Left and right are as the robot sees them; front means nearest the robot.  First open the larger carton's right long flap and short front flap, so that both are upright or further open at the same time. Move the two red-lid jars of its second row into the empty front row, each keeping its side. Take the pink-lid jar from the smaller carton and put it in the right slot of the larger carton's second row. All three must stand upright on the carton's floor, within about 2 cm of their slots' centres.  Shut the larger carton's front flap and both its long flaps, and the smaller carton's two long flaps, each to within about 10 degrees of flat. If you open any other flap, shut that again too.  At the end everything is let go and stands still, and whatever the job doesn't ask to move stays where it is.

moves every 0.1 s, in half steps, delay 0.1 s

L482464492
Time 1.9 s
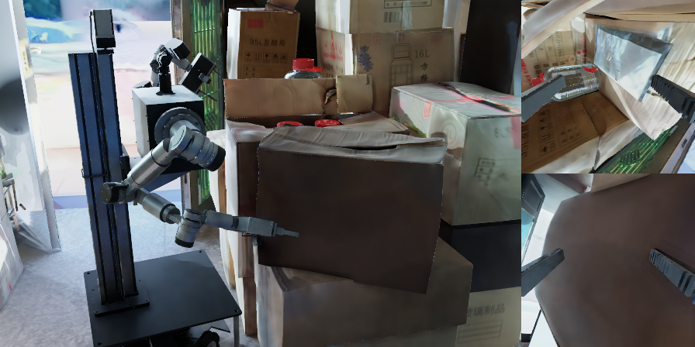C520 R523675597586536536451534580092e400646611 L458604809572561532444579476092e385599831

L459430485
L454416481
L456414480
L456414480
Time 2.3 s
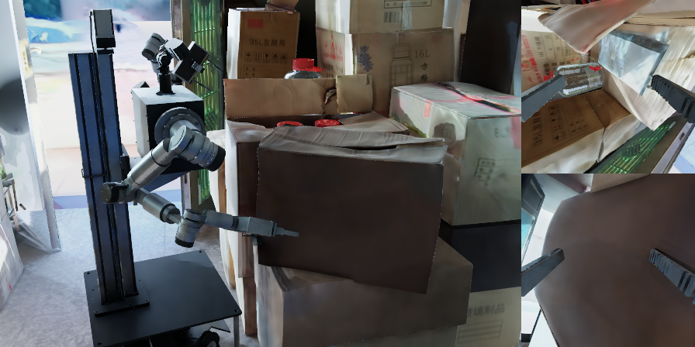C520 R523675597586536536451534580092e400646611 L449587804572561532444579476092e391586829

L454416481
L472452490
L492488499
hold
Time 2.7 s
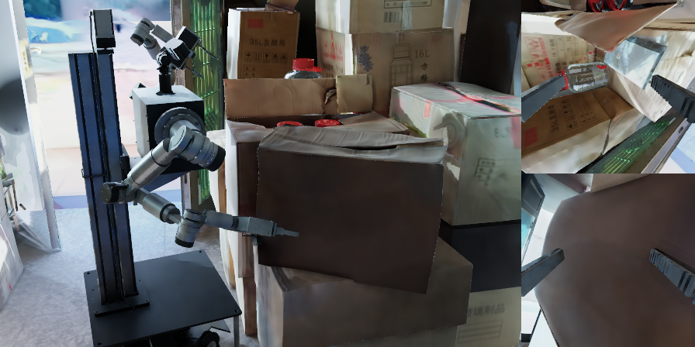C520 R523675597586536536451534580092e400646611 L445578802573561532444580476092e394576827

L497502503
L497504503
L499504502
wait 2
L503500497e500498500
L515500485496500500500e502492496
L528500468489500500500e504486495
L541500454483498499500e506478492
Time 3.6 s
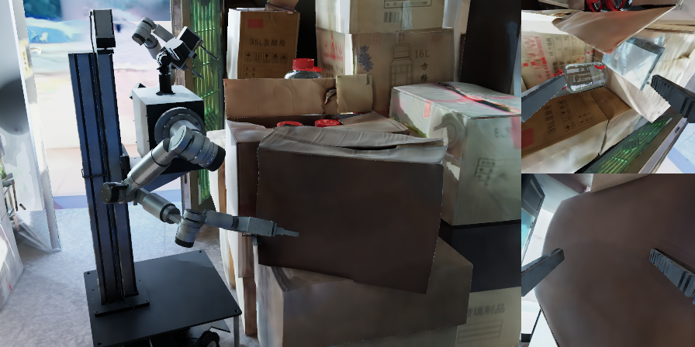C520 R523675597586536536451534580092e400646611 L447579799572563530444578472092e394575826

L552502442480498501500e507470488
L560506429476496501500e507464483
L564510423471494501500e508460480
L570516419469492502500e509456478
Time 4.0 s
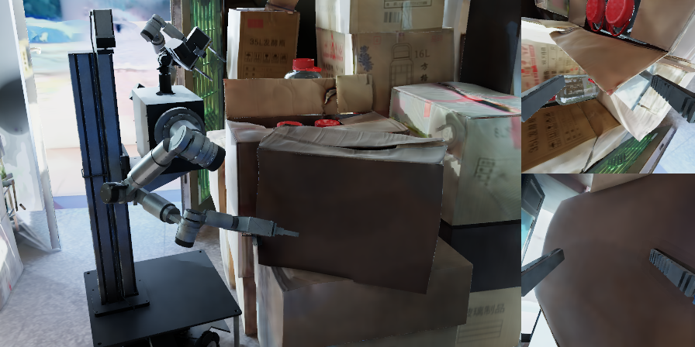C520 R523675597586536536451534580092e400646611 L462581782570569519445569453092e396566822

L574520416466488503500e509452473
L573524418464484504500e509450469
L573528424462480504500e507450468
L573530433462476504500e506452466
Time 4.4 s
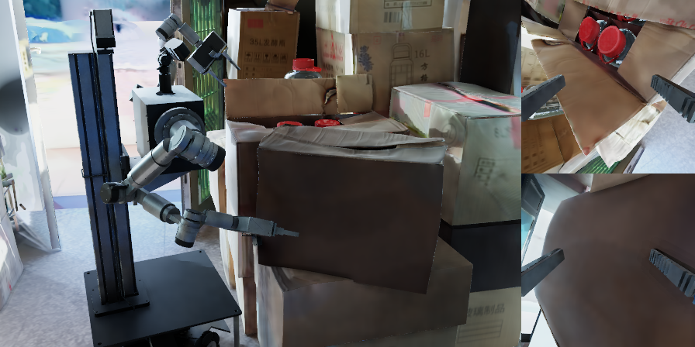C520 R523675597586536536451534580092e400646611 L476585767567574508450553431092e397557816

L572532441462474504500e505454463
L570532451462472502500e502456464
L565530464463472500500e501460466
L562528476465472501500e501464466
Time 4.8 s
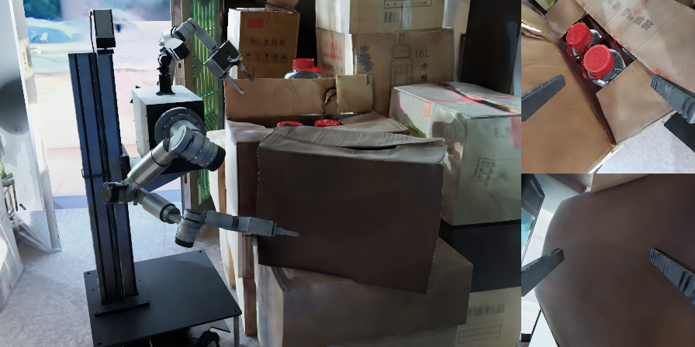C520 R523675597586536536451534580092e400646611 L493593756565576499469525408092e398547808

L558524485468472500500e503466467
L551518493472474499500e502470468
L543512501477476499500e501474472
L535510504481480499500e500482478
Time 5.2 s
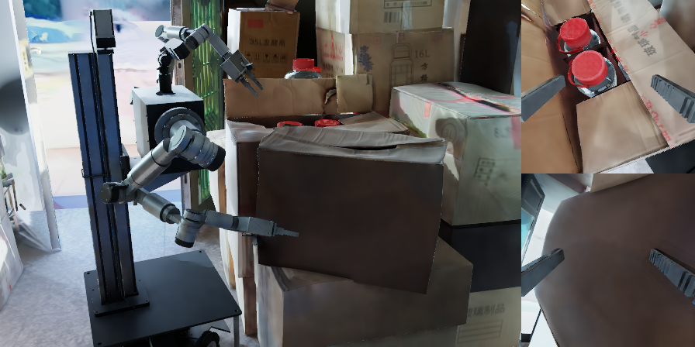C520 R523675597586536536451534580092e400646611 L504597754566575496488506401092e398541802

L524506504486486496500e500488485
L514504504492492499500e499492491
L504502500e502498496
hold
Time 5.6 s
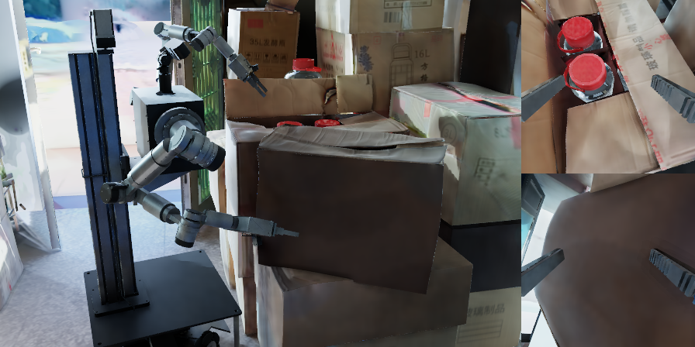C520 R523675597586536536451534580092e400646611 L506597755567574496493500400092e398540800

hold
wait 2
L502538490499506491460
L502576479499512482460
L498590473499516482460
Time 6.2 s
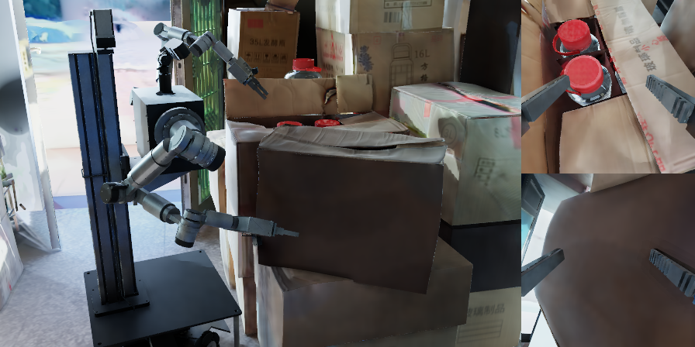C520 R523675597586536536451534580092e400646611 L507605753572569493490500401069e399543804

L504584476499516480460
L510580476498514480460
L511582479498512484460
L524572479499508493471
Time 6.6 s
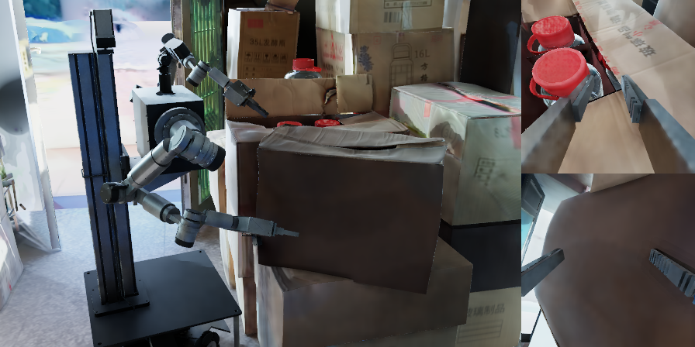C520 R523675597586536536451534580092e400646611 L509625746579558483478501402010e408557814

L535554484499504497484e563562515
L542544487e561550504
L547544487
L548542488
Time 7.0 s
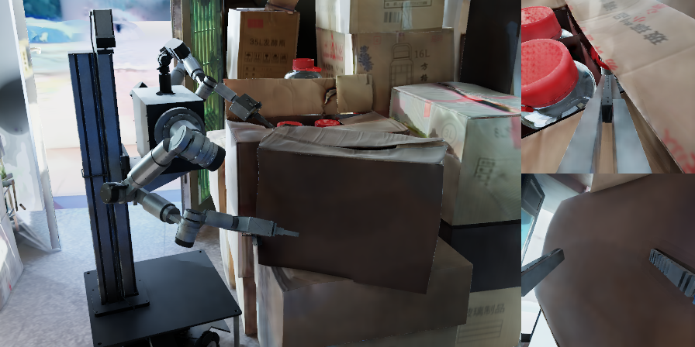C520 R523675597586536536451534580092e400646611 L517632744580557482477501403000e419568816

L550540488
L533522483
L515504480
L505472487
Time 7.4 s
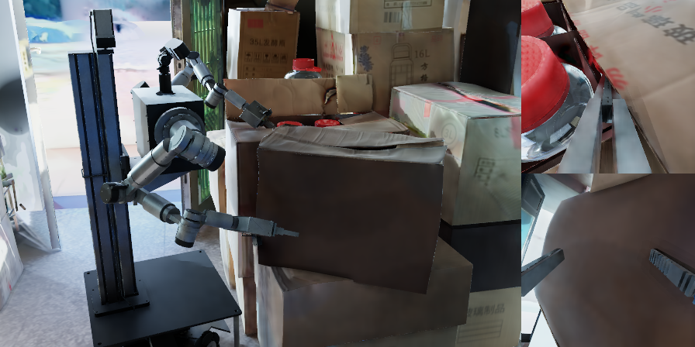C520 R523675597586536536451534580092e400646611 L525637741580557482477501403000e426568812

L500448494
L503420488503502508500
L504408480504504517500
L507402468502502516500e460374397
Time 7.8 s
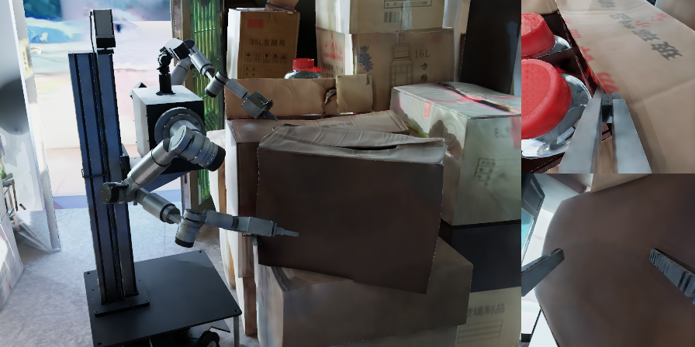C520 R523675597586536536451534580092e400646611 L525623739575563482475501403000e423553803

L509406456504502517500e480416407
L512412440502502516500
L510420428499500517500
L513438421500500515500
